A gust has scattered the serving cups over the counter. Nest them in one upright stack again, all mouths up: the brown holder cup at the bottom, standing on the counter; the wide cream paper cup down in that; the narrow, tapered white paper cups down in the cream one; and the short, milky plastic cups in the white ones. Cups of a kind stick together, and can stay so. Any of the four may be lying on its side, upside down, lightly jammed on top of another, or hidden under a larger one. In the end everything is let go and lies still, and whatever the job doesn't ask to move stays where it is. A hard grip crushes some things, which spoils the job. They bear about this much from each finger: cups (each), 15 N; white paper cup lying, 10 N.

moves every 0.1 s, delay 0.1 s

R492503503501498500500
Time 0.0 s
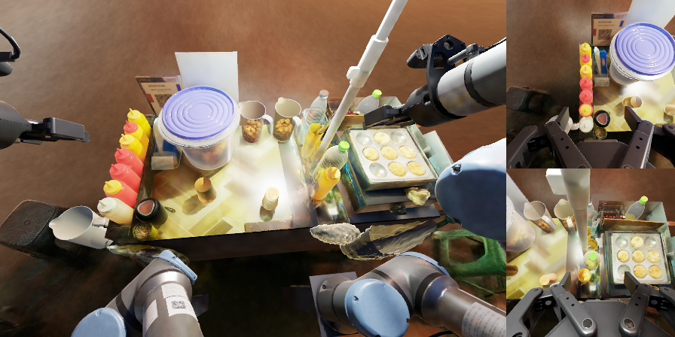C559 R582595338498589545600498509087 L406592320497588548600499508088

R470510508502492501500
R440520513504485502500
R413528512505478503500
R398534505506475503500
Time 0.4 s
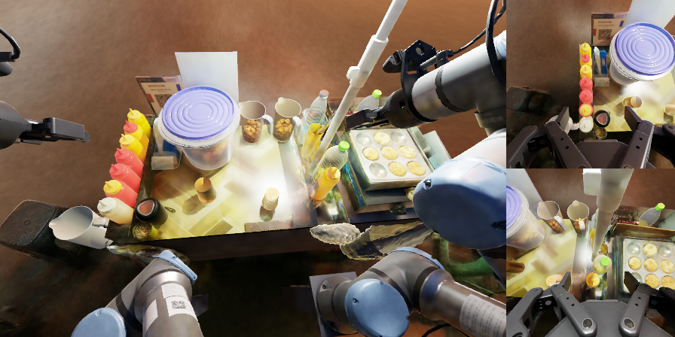C559 R568600341491588547598499521087 L406592320497588548600499508088

R394535493506474504500
R403533483506476504500
R421527478505480504500
R450518483503487503500
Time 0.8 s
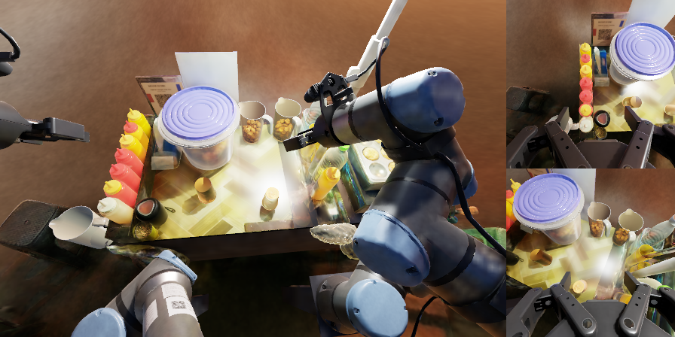C559 R531612338471583548586501551087 L406592320497588548600499508088

R478508491501494501500
R495502498
hold
hold
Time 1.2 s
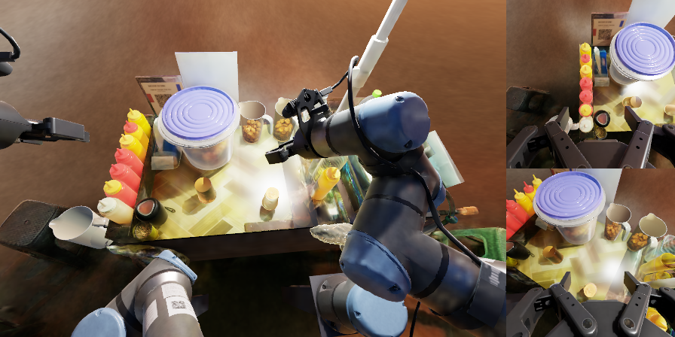C559 R522615334466582547582501558087 L406592320497588548600499508088

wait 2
R497501501
R489505503500498501500
R476511506501496501500
R464518508501493501500
R455525509501491501500
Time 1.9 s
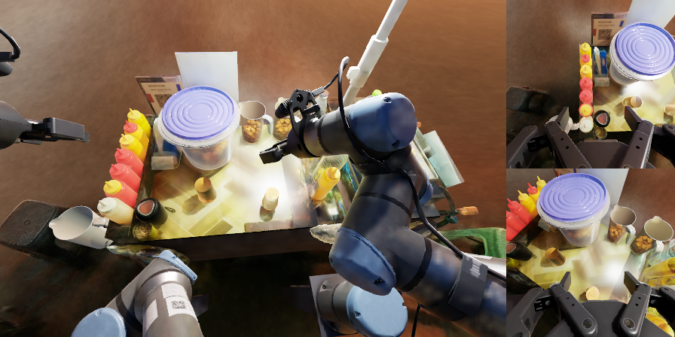C559 R517617336463581546580502560087 L406592320497588548600499508088

R448530509501489502500
R443536507502488503500
R441541504503488503500
R442545500503487503500
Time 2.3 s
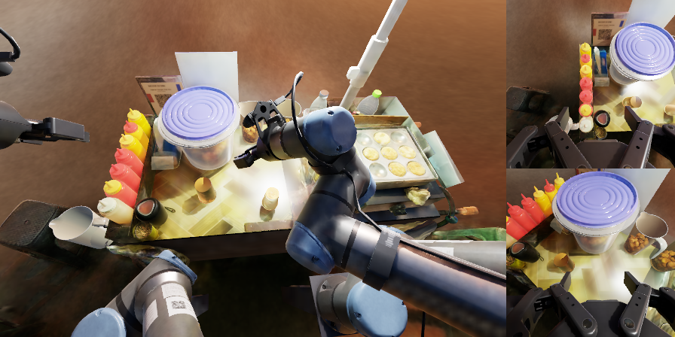C559 R497628339455579542571502571087 L406592320497588548600499508088

R445547497503487503500
R450548493503486503500
R455549490503487503500
R461547487503488502500
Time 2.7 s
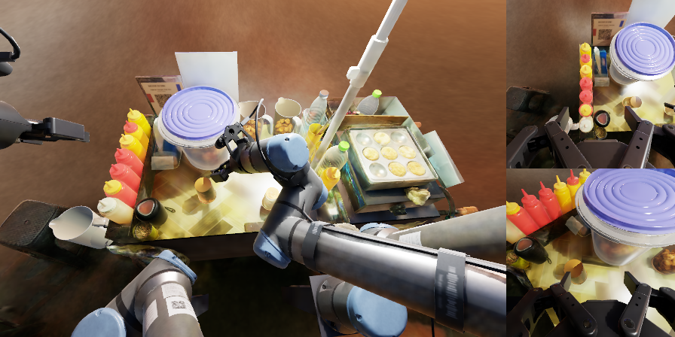C559 R477645338445575537558502582087 L406592320497588548600499508088

R467543486503489502500
R474537486502490502500
R481531488502492502500
R487523490501494501500
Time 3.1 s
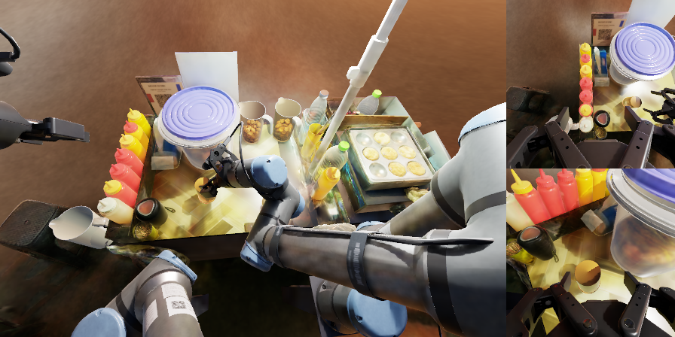C559 R465659333438572532546501589087 L406592320497588548600499508088

R493515493501496501500
R497506496
R500502498
hold
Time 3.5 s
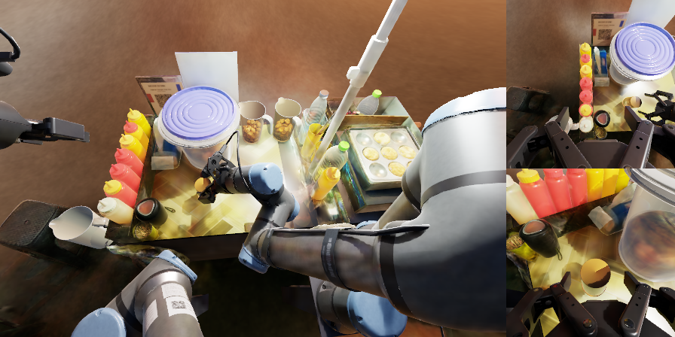C559 R463664331436571530542500591087 L406592320497588548600499508088

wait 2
R500505500
R498510501
R497514501
R497514501
